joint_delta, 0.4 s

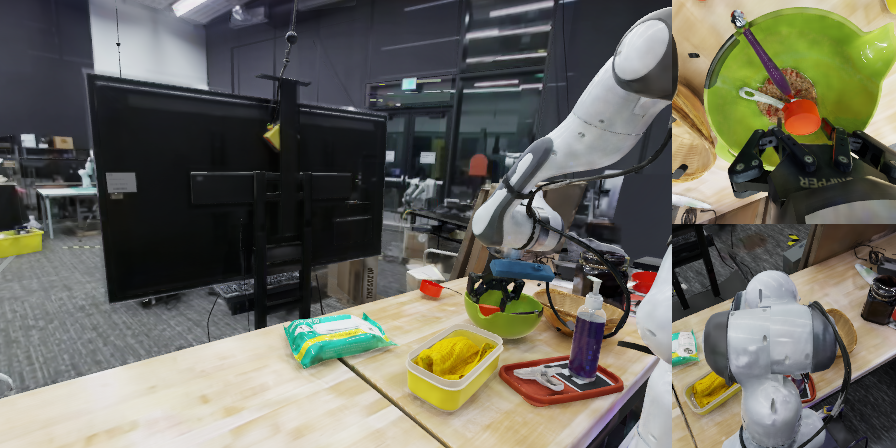R joints -10 -1 -21 -148 7 158 1, 420 -250 51, 18 -5 -98, 62 78 7, 70. Camera -20 613 429, 79 -59 -18, -60 -80 3

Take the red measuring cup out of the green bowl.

R500500500499502501499495
